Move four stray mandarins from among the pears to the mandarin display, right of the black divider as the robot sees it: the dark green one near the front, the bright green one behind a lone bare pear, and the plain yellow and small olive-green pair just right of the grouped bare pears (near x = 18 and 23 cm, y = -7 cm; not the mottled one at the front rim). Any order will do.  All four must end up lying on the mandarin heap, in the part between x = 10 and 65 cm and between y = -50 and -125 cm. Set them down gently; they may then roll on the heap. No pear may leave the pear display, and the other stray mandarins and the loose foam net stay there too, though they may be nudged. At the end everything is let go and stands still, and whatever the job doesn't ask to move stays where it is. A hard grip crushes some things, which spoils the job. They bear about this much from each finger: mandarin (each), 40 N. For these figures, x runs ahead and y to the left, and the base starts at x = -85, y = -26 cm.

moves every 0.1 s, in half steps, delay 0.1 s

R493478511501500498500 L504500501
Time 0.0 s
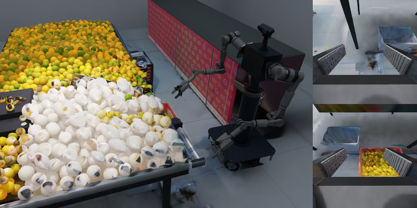C534 R540846796431569478471501596081e666790838 L596843589427566480472498596082e728790623 E500524

R491462518502498494500 L511502499
R481438532504498493500 L515502500
R476420543507498491500 L516502500e520494472
R474410549507498491500 L516504500e522492465
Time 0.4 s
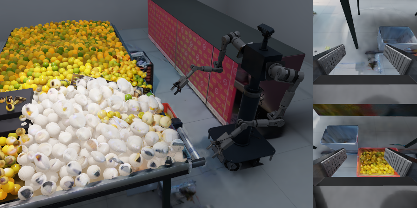C534 R537833803435573480470500596081e658788843 L597843590427566481472497596082e729790622 E500524

R474404551505498489500 L519506497
R475402551507498489500 L519502499
R477400554507498489500 L518502501
R478400556507498489500 L520502501e522494481
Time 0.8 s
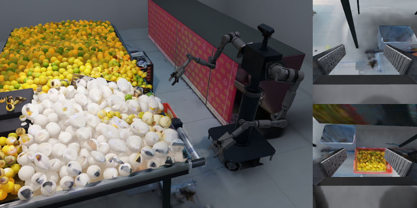C534 R532812815442580482469499595081e640780853 L600843590428566480473498596082e733789618 E500524

R482400557507496489500 L522502502e525492476
R487402555507496489500 L522504504
R491402556507498489500 L523504500
R495400557507498489500 L524504503
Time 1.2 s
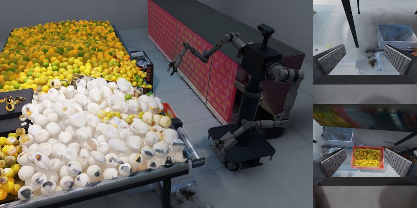C534 R530790827450585485467497594081e622766862 L604843591428566480473498596082e737788616 E500524

R499402558508498488500 L522502502e523492484
R505402557508498488500 L520502501e522490479
R509402557508498488500 L520502501
R513404558508498488500 L521502500
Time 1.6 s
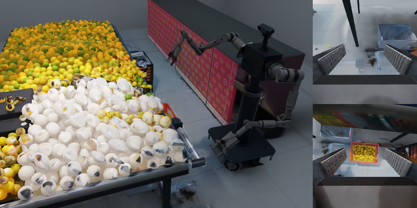C534 R531768839458590489465495594081e609748869 L607843592428566481473498596082e741787614 E500524

R518406561508498486500 L518502501
R523406558508498486500 L516504500e514494485
R530406558508498486500 L515504500e514492481
R534408557508496488500 L513502499
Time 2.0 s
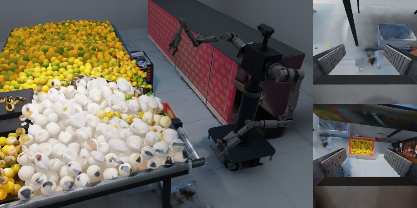C534 R536748852469595494463494593081e602727876 L610843593428566481472498596082e744786613 E500524

R538412556508498486500 L513500499
R539424552508498488500 L512502501
R538436544507498489500 L511502499
R527456530505500491500 L509502498e508494486
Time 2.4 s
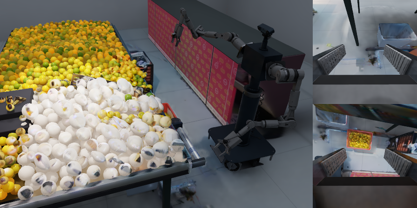C534 R544732861476597497460493591081e601711880 L612843593428566480473499596082e745785612 E500524

R519472522504500495500 L509502498e507494483
R511490511 L507502498
R503502503e504492507 L505502497
R502506499e505496505
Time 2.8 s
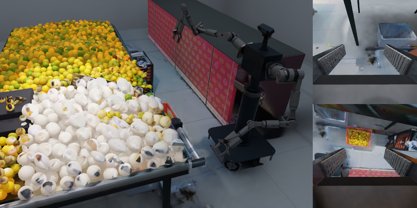C534 R547726865479598499459492591081e601705882 L612843593428566480473498596082e746785611 E500524

R504506501 L503500497
R502506501
R502506501
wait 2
B504503502
B508506503
B512509504
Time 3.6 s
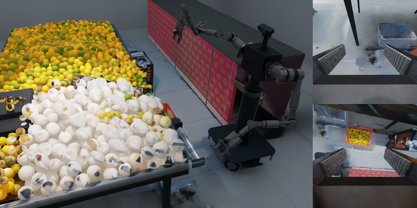C534 R547726865480598499459492591081e601704882 L612843593428566480472498596082e746785610 E500524

B515510504
B515511505
B515510505
B515511505
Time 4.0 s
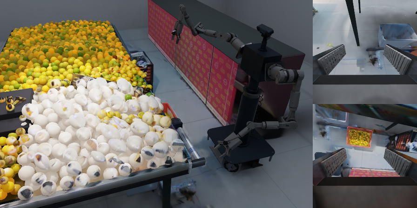C534 R543726859480598499459492591081e597704878 L611843588428566480471498596082e744785607 E500524

B515510505
B515511505
B515511505
B515511504
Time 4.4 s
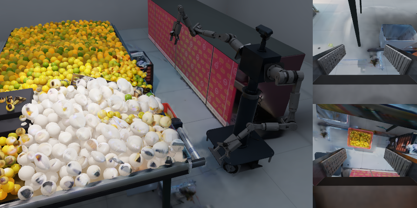C534 R539726854480598499458492590081e593704873 L609843584428566479471498596082e742785604 E500524

B515510504
B515510505
B514510505
B514511505
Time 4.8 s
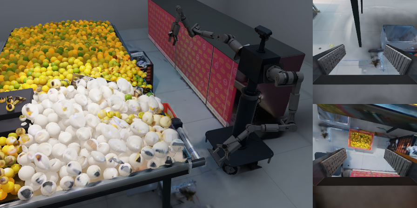C534 R535726849480598499457492590081e589704868 L607843579428566478470498595082e740785600 E500524

B514511505
B515511504
B515510504
B515510504
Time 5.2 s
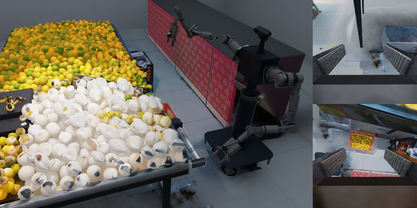C534 R530726843480598498456492589081e584704863 L606843574429566478469498595082e739785596 E500524

B515510505
B515511505
B515511505
B515511505
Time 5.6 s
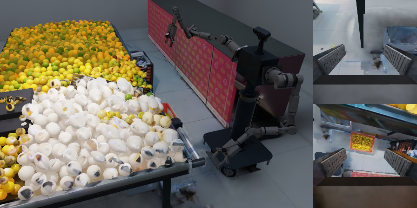C534 R526726837480598498455492589081e579704858 L604843569429566477468498595082e737785593 E500524

B515510505
B515510505
B515510504
B515511504
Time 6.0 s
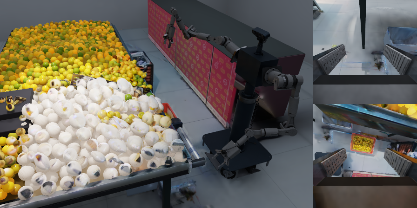C534 R522726832480598498454492589081e575704853 L602843564429566476467498594082e735785589 E500524

B515511504
B514511505
B514510505
B514510505
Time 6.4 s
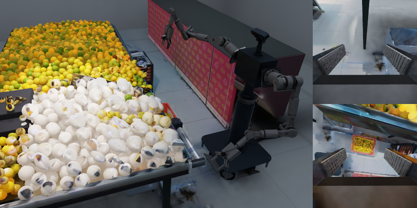C534 R518726826480598498453492588081e571704847 L601843559429566476466498594082e733785586 E500524

B515510505
B515511504
B515511504
B515511505
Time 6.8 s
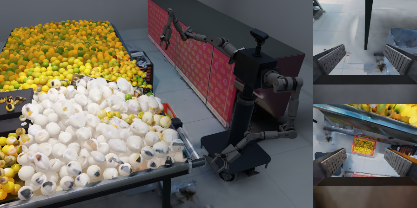C534 R514726821480598498453492588081e567704843 L600843555429566475465498594082e732785582 E500524

B515510505
B515510505
B515510505
B515511505
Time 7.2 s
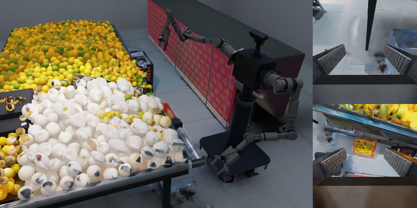C534 R510726815480598497452492587081e563704837 L598843549430566474464498593082e730785578 E500524

B515511504
B515511504
B515511505
B515510505
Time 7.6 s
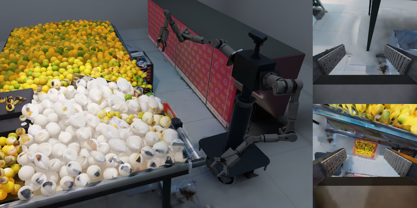C534 R506726809480598497451492587081e559704832 L597843545430566474463498593082e728785575 E500524

B515510505
B515510505
B515511505
B515511504
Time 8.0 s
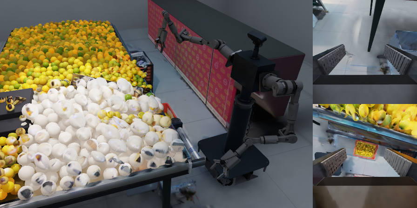C534 R502726803480598497450492586081e554704826 L596843540430566473462498593082e727785571 E500524

B515511504
B515510504
B514510505
B514510505
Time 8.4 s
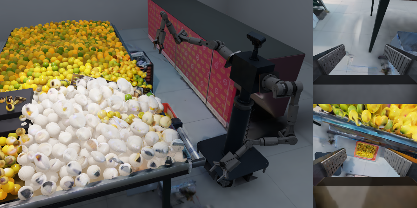C534 R499726798480598497449492586081e551704822 L594843535430566472462498592082e725785568 E500524

B514510505
B515511505
B515511505
B515511505
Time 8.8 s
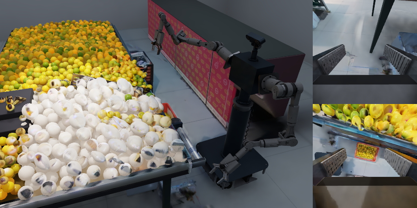C534 R495726791480598497448492585081e547704816 L593843530431566472461498592082e724785564 E500524

B515511505
B515510504
B515510504
B515510505
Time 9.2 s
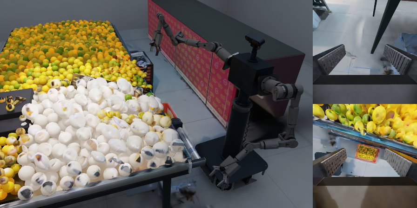C534 R491726785480598497448492585081e543704810 L592843525431566471460498592082e722785560 E500524

B515510505
B515511505
B515511504
B515511504
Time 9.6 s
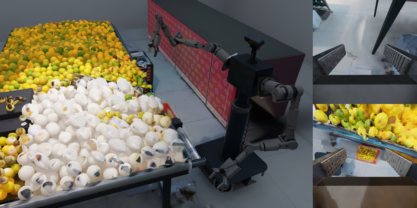C534 R488726779480598496447492584081e539704805 L591843520431566470459498591082e721785556 E500524

B515510505
B515510505
B515510505
B515511505
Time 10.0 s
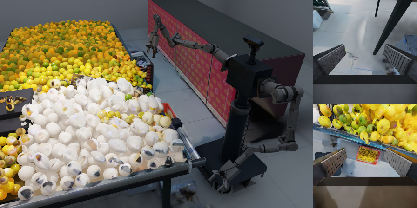C534 R484726773480598496446492584081e535704799 L590843515432566470458498591082e719785552 E500524

B515511505
B515511504
B515510504
B515510504
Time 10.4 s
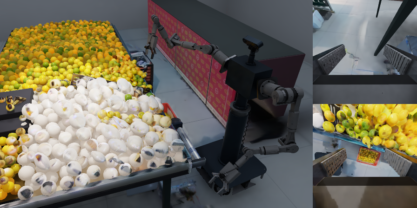C534 R481726767480598496445492583081e531704794 L589843510432566469457498590082e718785548 E500524

B515510505
B515510505
B515511505
B515511505
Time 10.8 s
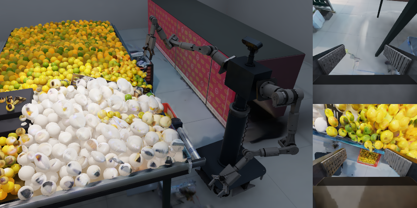C534 R477726761480598496445492583081e528704788 L588843505432566468456498590082e716785545 E500524

B514511505
B515510505
B515510504
B515510504
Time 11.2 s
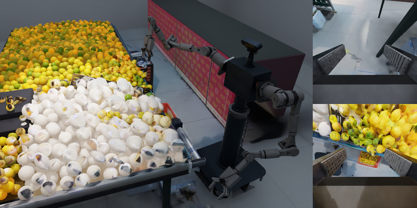C534 R474726755480598496444492582081e524704783 L587843500432566468456498590082e715785541 E500524

B515510504
B515511505
B515511505
B515511505
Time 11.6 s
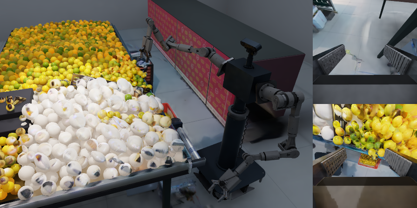C534 R471726749480598495443492582081e521704777 L586843495433566467455498589082e714785537 E500524

B515510505
B515510505
B515510504
B515510504
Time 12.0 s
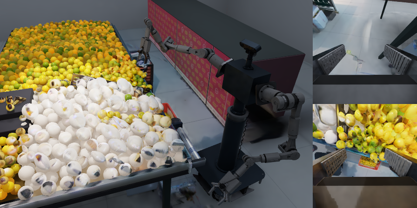C534 R468726744480598495442492581081e517704772 L585843490433566467454498589082e713785534 E500524

B515511505
B514511505
B514511505
B515510505
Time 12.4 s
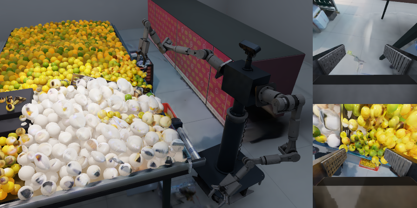C534 R464726737480598495441492581081e514704766 L584843485433566466453498588082e711785529 E500524

B515510504
B515510504
B515510505
B515510505
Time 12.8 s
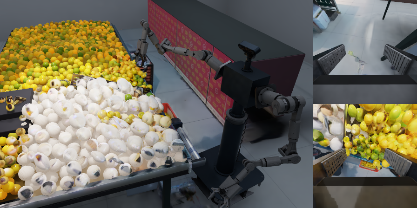C534 R461726731480598495441492580081e510704760 L584843480434566465452498588082e710785526 E500524

B515510505
B511508503
B507505502
hold
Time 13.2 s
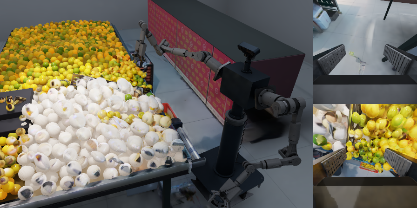C534 R458726726480598495440492580081e508704756 L583843475434566465451498587082e709784523 E500524

hold
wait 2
R500486500e500482500 L500486500e500486500
R498472499e500468500 L500472500e500472500
R500464500e499462497 L500466500e500466500
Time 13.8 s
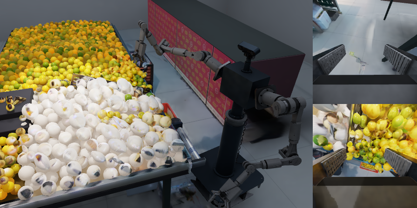C534 R458724725481598495440492579081e507702755 L583841475434566465451498587082e709782522 E500524

R500464500e499464497 L500466500e502466501
R500464500e498464499 L502466501e501464503
R500464500e500462500 L500464500e502464501
R500466500e500464500 L500464500e500466500
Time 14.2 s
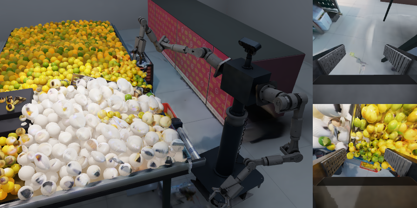C534 R458717725480598495440492580081e507695755 L583834475434566465451498587082e709775522 E500524

R500466500e498464499 L500464500e500466500
R500464500e499464497 L500466500e500464500
R500464500e498462499 L500466500e500464500
R500466500e500464500 L500466500e500466500
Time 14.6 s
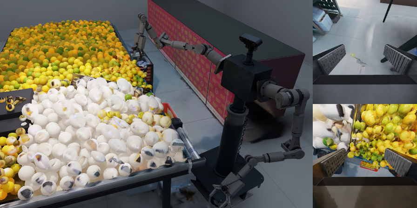C534 R458710725480598495440492580081e507688755 L583826475434566465451498587082e709768522 E500524

R500466500e498464499 L500464500e500466500
R500464500e498464499 L502464501e500464500
R500464500e498462499 L500466500e500464500
R498466499e500462500 L500466500e500466500
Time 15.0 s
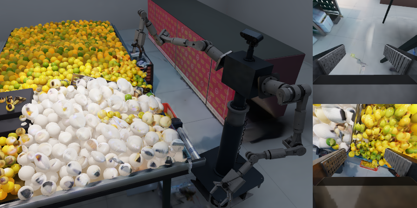C534 R458703725480598495440492580081e507681755 L583819475434566465451498587082e709761522 E500524

R498466499e500464500 L500464500e500466500
R500464500e499464497 L500464500e500464500
R500464500e499464497 L500466500e500464500
R501470498e500470500 L500470500e500472500
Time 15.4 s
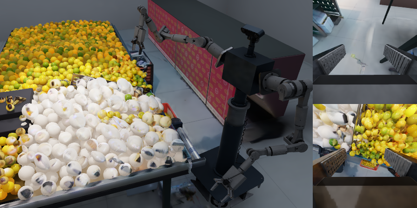C534 R458696725480598495440492580081e507675755 L583812475434566465451498587082e709755522 E500524

R500486500e500484500 L500484500e500486500
Re500496500 L500496500e499492502
Re500498500 Le499492502
Re499498497 Le499492502
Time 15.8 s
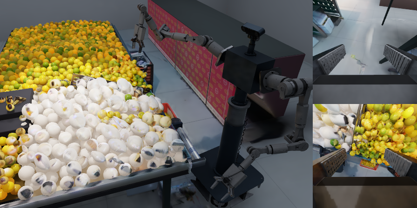C534 R458694725480598495440492580081e507672755 L583810475433566465451498587082e710753522 E494527

Re499498497 Le499492502
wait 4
E314550
E314550
E360518
E431501
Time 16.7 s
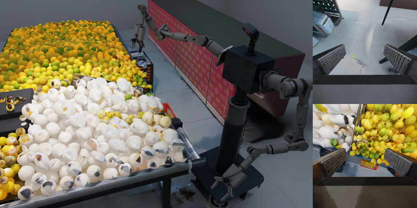C534 R458694725480598495440492580081e507672755 L583810475433566465451498587082e710753522 E473534

E483500
hold
hold
R512514484496492499500
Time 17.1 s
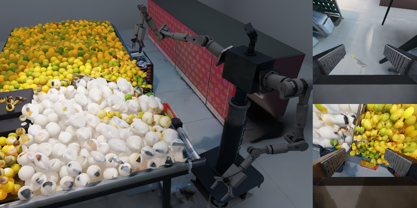C534 R458694725480598495440492580081e507674755 L583810475433566465451498587082e710753522 E463534

R524530470494484499500
R536546456490478502500
R544558445488472502500
R549568438488468500500
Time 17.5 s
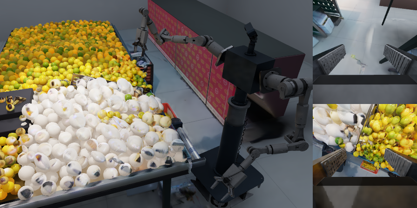C534 R465703716481597485428497569081e508685753 L583810475433566465451498587082e710753522 E463534

R552574433486468500500e521586495
R554574433484466500500e528584498
R555574437486466500500
R553574435486468502495
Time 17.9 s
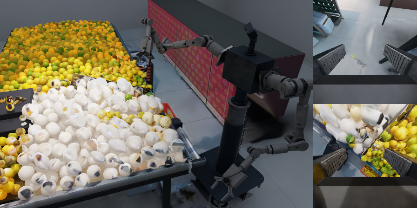C534 R475717703486595472414502550081e512701751 L583810475433566465451498587082e710753522 E463534

R551576436488470500495
R541584439490476500495
R533588440492480499500
R523584450494488499500
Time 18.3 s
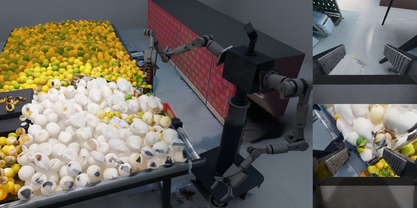C534 R485734689492592461405505530076e520718747 L583810475433566465451498587082e710753522 E463534

R512578460496494499500e540546500
R506560473e529530502
R503544481
R502522490
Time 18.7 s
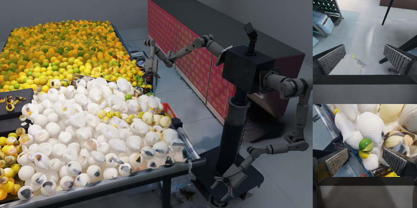C534 R486748681494591458404506526076e527727746 L583810475433566465451498587082e710753522 E463534

R502506498
hold
hold
R497520494502498502500
R492540489
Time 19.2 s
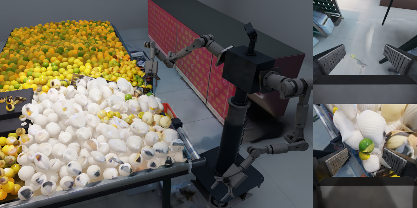C534 R486751680494591459403505525076e529729745 L583810475433566465451498587082e710753522 E463534

R496546484
R497546482
R500538484
R502530486
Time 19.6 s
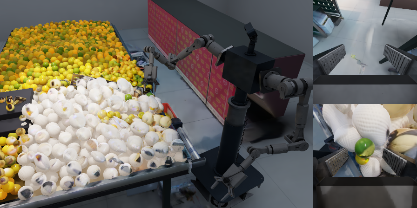C534 R485761676494591459403504525076e532733744 L583810475433566465451498587082e710753522 E463534

R500526490
R500522490
R500520490500500500495
R499520492500500500495
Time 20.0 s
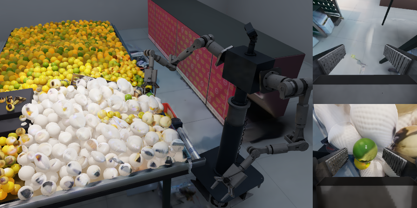C534 R485766674494591459403504525076e534735743 L583810475433566465451498587082e710753522 E463534

R499512496500500500495
R502502500500500500495
R500498500500500500495
R500500500500500500495
